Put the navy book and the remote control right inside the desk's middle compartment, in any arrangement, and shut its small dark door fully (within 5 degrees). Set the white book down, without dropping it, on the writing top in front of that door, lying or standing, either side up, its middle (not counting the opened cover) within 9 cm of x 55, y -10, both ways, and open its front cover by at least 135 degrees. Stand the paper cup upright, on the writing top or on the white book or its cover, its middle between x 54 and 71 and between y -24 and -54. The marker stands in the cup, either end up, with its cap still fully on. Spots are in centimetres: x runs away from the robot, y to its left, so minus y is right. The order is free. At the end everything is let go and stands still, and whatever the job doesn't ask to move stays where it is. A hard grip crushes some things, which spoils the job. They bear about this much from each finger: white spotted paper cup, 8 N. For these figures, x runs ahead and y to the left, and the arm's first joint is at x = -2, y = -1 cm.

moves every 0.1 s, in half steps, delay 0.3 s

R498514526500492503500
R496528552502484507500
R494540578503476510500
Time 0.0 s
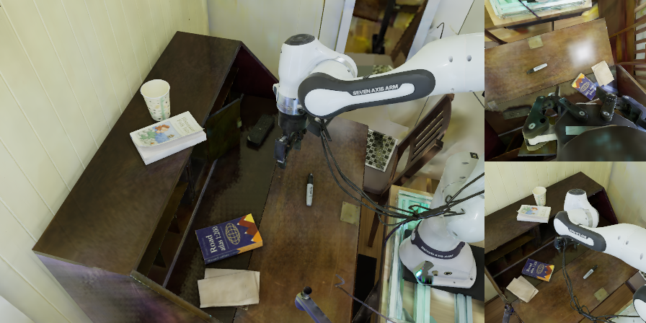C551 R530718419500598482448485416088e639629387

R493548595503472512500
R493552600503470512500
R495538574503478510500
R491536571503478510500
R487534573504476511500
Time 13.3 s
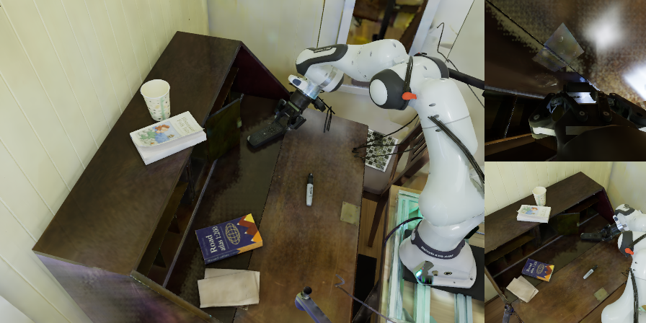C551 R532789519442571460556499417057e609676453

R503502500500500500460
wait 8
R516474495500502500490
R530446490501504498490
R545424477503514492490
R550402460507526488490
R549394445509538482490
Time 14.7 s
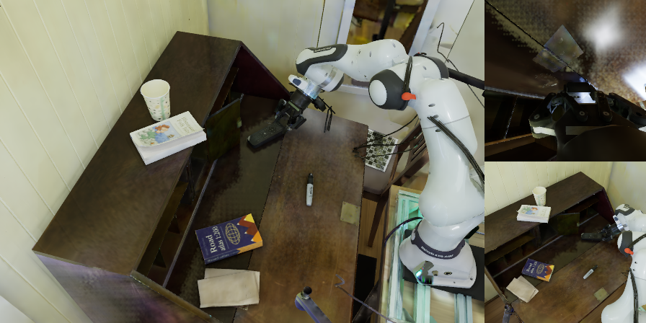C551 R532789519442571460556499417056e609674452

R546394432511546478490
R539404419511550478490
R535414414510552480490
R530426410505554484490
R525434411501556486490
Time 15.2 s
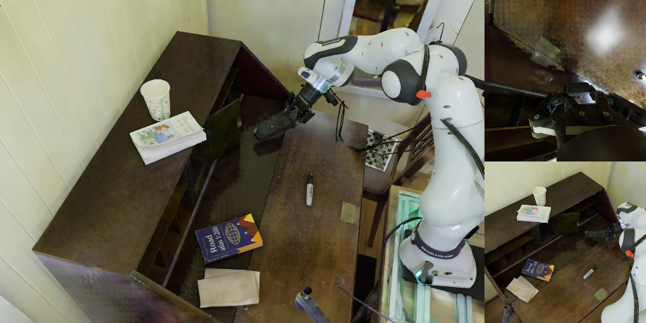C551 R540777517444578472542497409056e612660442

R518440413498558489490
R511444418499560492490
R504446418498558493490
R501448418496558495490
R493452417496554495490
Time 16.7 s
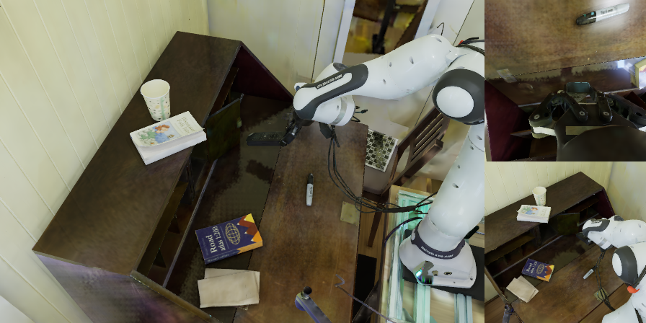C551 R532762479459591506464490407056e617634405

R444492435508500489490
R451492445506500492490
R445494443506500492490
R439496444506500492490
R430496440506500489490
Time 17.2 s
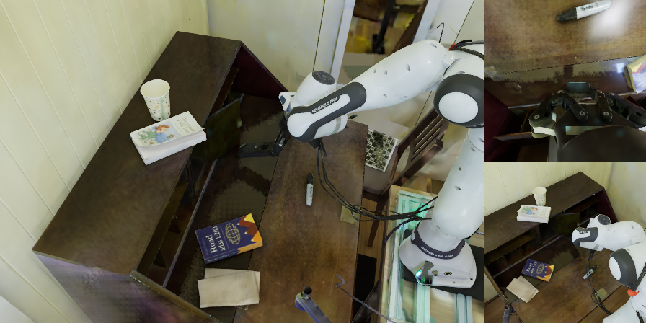C551 R523763468467594507463494407056e615635403

R439494451503500492490
R433498457504498498490
R425502463
R424506468506496502490
R411512478507494510490
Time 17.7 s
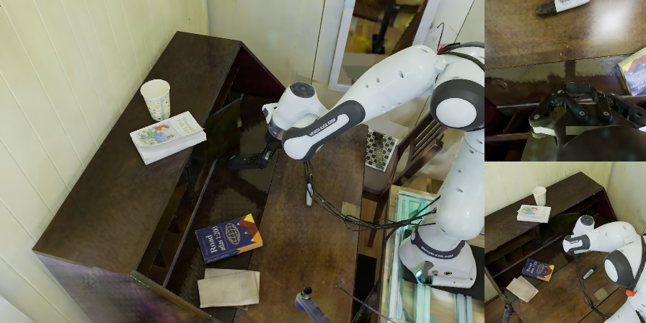C551 R513764457473596509464499407056e611636402

R401516488510494520490
R407516497510494523490
R402522504511492528490
R397522507510492533490
R400518510509490534490
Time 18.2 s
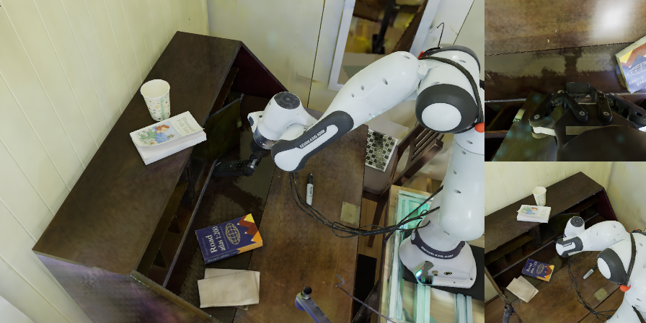C551 R501768452470595511466500406056e603640404

R408516513509490534490
R418510516509492532490
R428504513507492528490
R436498509506494525490
R442490507506494522490
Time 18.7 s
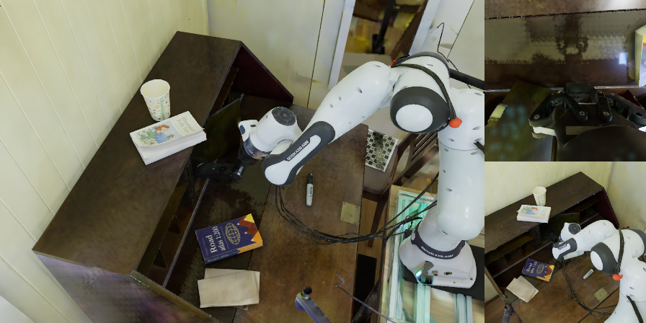C551 R486775453454588514469500405056e594647410

R454484505507494518490
R459482501505494516490
R462480501506494515490
R462480501506494515490
R463480502506494515490
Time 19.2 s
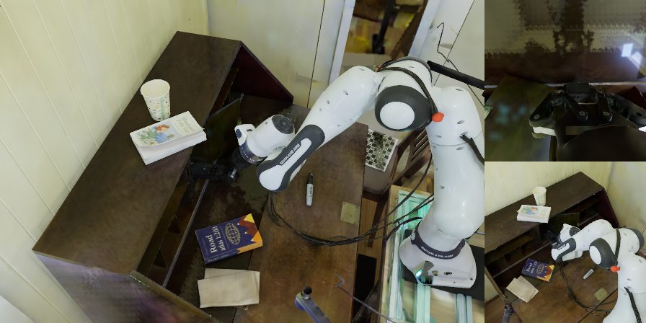C551 R479779455446583515471499404056e589654417

R462480501505494516490
R467480500506494515490
R474478501506494512490
R478476499506496509490
R480472497506496509490
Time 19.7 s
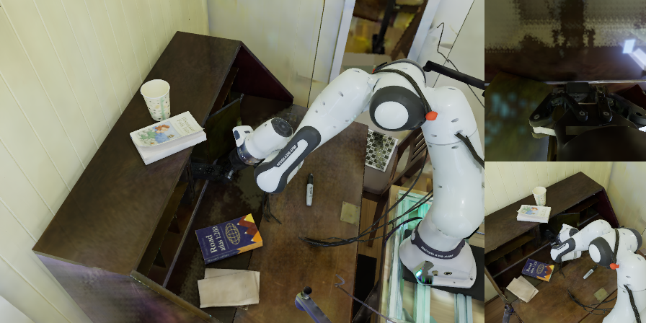C551 R475780455442580515472498404056e588657419

R480470497506496509490
R481470496506496509490
R486476495504496508490
R492484497502496504490
R500492500
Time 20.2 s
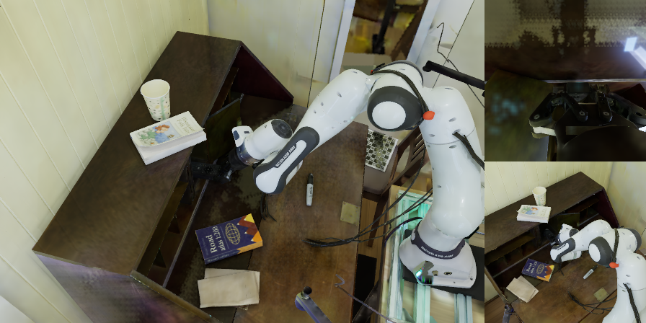C551 R473779456440579516472499404056e587658420

R503496502
R503498502
hold
hold
R502500497
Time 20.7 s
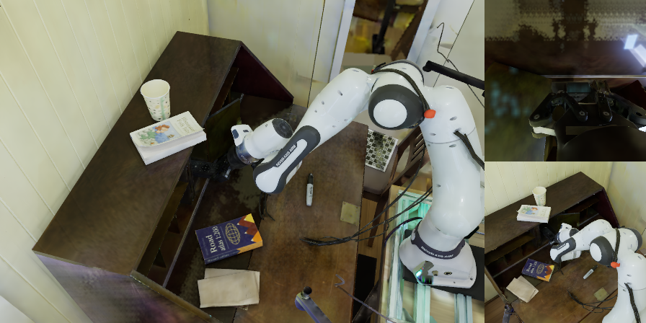C551 R472777456438577516474499403056e588658421

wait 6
R482508504500500503490
R460514510501500506490
R440520517502500507490
R422528521503500510490
R410534523503500512490
R409536524504500511490
R426532522504500508490
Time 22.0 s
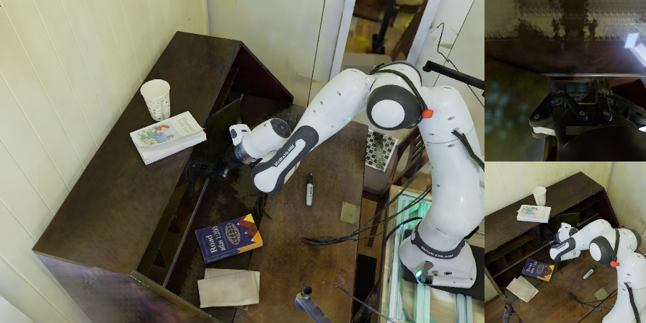C551 R469777456437576516475499403056e587660422

R433530522504500508490
R440526520504500508490
R448524519505500506490
R454524515504500505490
R459524511
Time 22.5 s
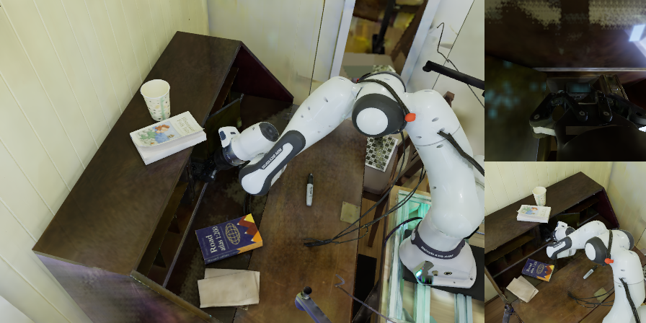C551 R458781459434573516475498403056e581668424

R462524511
R468522509
R471522508
R471524508
R471524508
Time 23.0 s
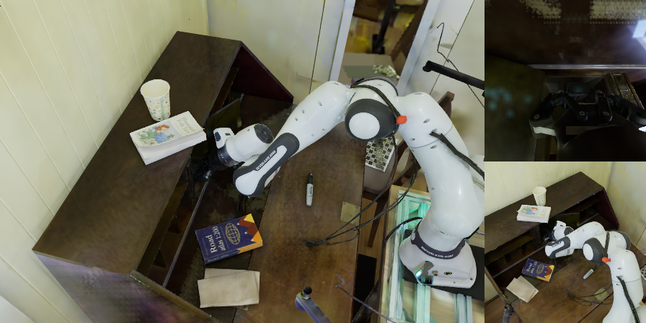C551 R453783460432572516475498403056e578674425

R474522508
R478520506
R482516504
R485514504
R485514504
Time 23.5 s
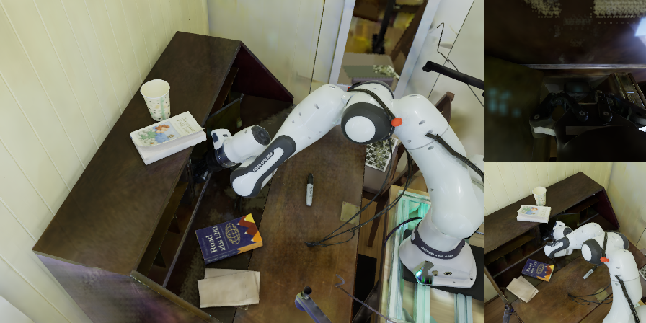C551 R451785461432571516475498403056e576677425

R489512502
R492510501
R496506502500500500514
R499504502500500500510
R503502500500500500510
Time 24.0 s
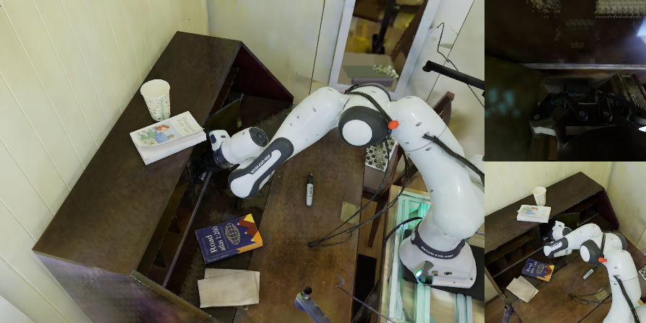C551 R449786461432571517475499403056e575678425

R504502498
R504502498
R504502498
R504502498
R504500498
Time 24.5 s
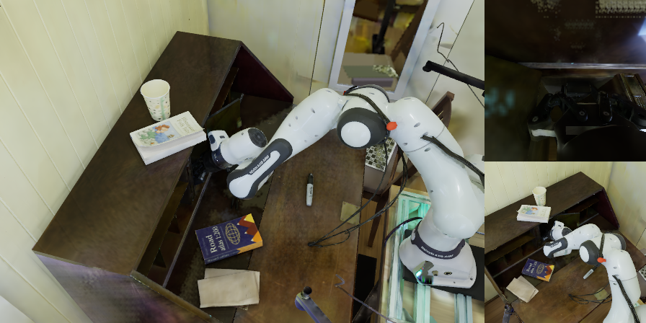C551 R448787462431571517475499403066e575679425

R504500498
R504500498
R504500498
R504500498
R503500500
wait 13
R519476494
R536454489
R552438484
R566430479
R580424473
R593420470
R612412464
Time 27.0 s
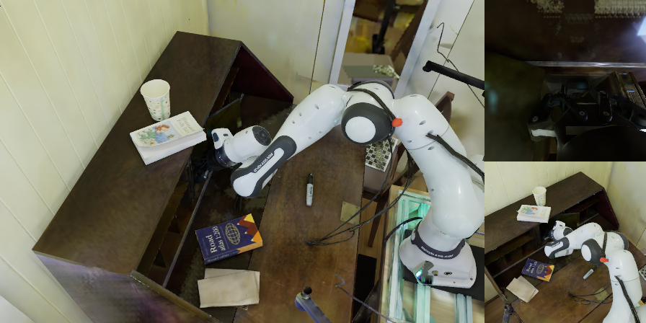C551 R452782461431570518475500403066e578674425

R626404460
R630396460499504494500
R628390464499504492500
R606382472502506487523
R588380479504506481523
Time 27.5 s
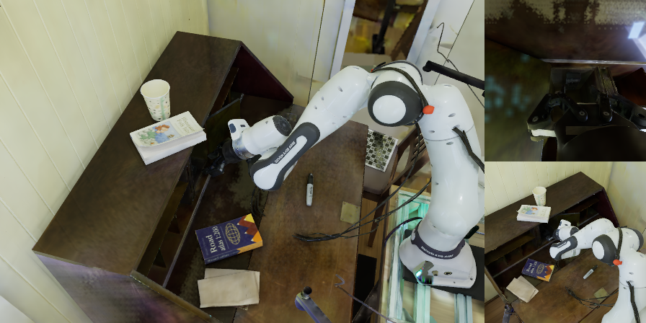C551 R467767457430570517477500403066e590658423

R567390488507508478521
R549396495506508479512
R536398495504510481500
R528400493503510482500
R530386497506510479500
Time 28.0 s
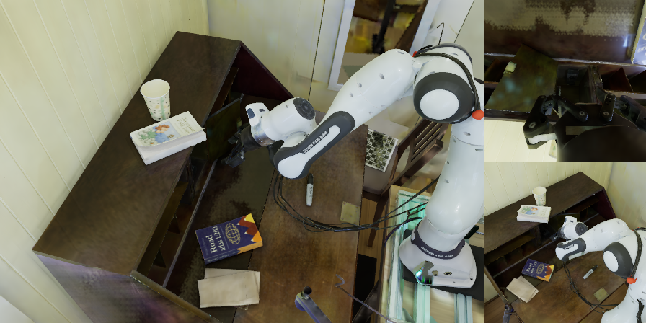C551 R483748455436574521477508403087e606640410

R529372502508510476500
R516366509508512479500
R502366514509512482500
R476388519506512489500
R453410522501512496500
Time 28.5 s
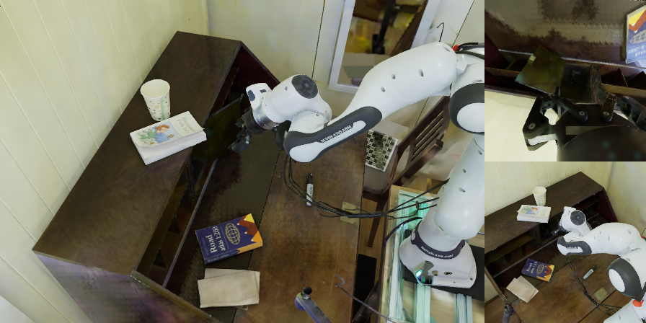C551 R489729455447580528476517405089e617633396

R425440526495512504500
R404460531493510510500
R414482525491508508500
R404498525489508512500
R394504525488508516500
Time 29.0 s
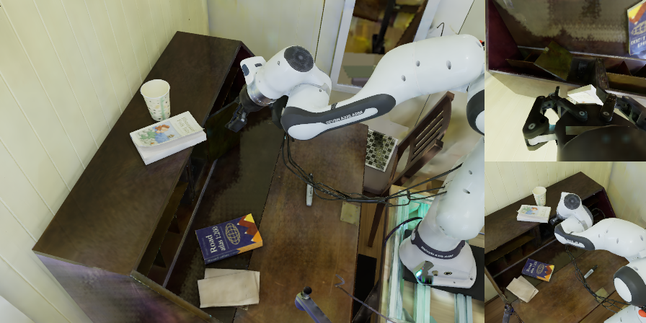C551 R487710458452581534472522407089e622631393

R392502524488508519500
R381502525488508523500
R375502526486508525500
R381502525486508525500
R386502524485508524500
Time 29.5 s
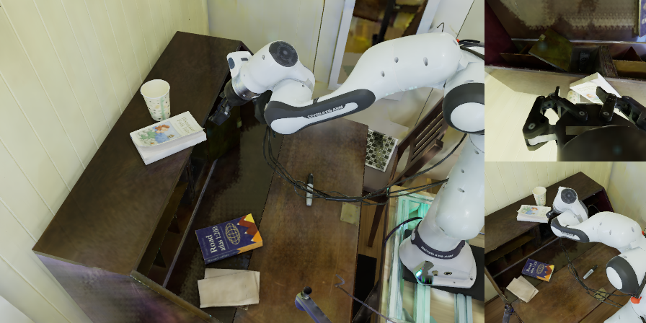C551 R475709463448578533467518407089e613634399

R394502520486508522500
R404498518488506519500
R413498512490506517500
R423496509491506516500
R436496505490504513500
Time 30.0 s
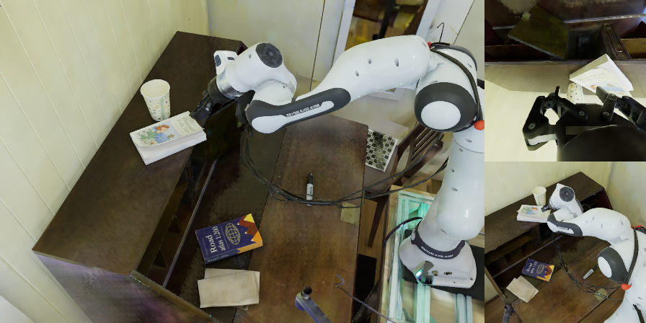C551 R460711468440574531463509408089e603640405

R444496505492504511500
R448496503492504511500
R449496501492504511500
R447496500492504511500
R447496500492504511500
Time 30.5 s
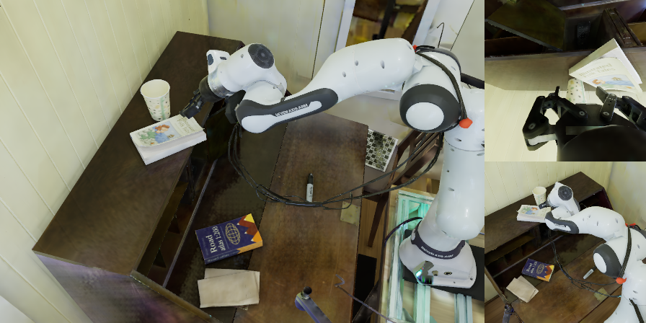C551 R453711470437571531461505408089e598644408

R450496500493504510500
R456498499493502510500
R460498497494502508500
R465498496494502508500
R468496496495502506500
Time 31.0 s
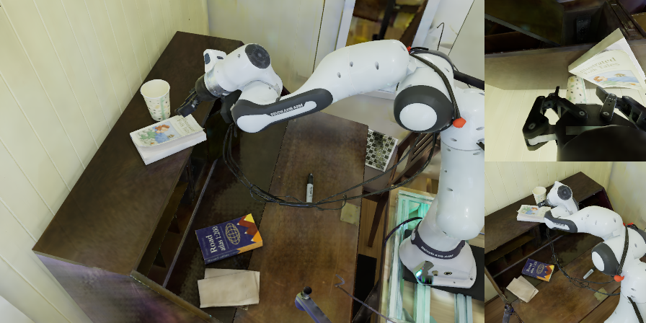C551 R450711471435570531460503408089e596645409

R469496494494502505500
R469496494494502505500
R474498495494502505500
R481500498
R490500500
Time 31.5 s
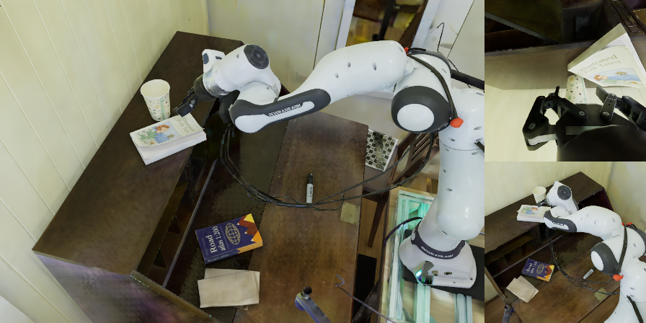C551 R448711471434569530460502408089e595646409

hold
hold
R504498498
R504500498
R504500498
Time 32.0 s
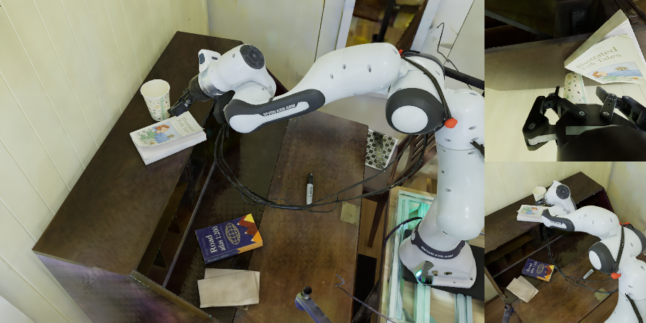C551 R445711471433568529459499409089e592648410

R504500498
R504500498
R504500498
R506500499
R506500499
R488508506
R472516511
R457520517
R444522521
R442518524
R444512525
R458506523
R460504523
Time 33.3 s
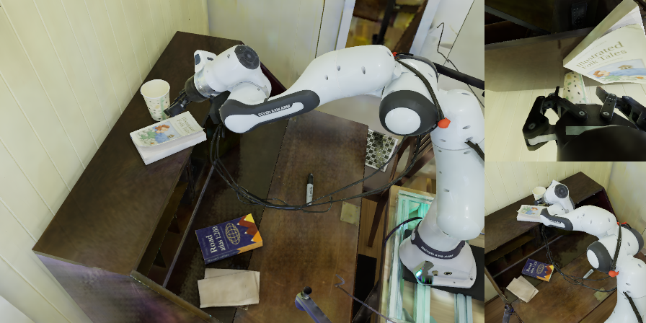C551 R441713472433569528459498409089e590651411

R466502522
R467502520
R472504517
R474504515
R475504516
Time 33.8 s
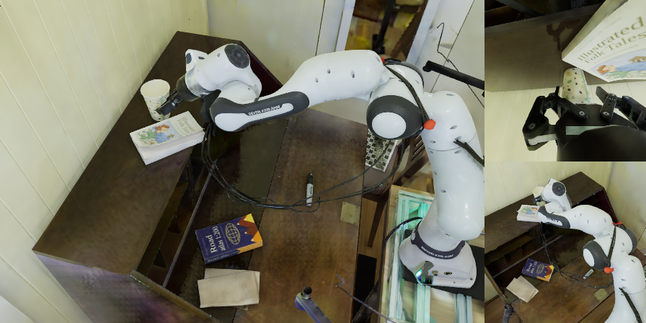C551 R435713474433569528459498409089e585657414

R474504518
R474504518
R481506516
R485506514
R489506512
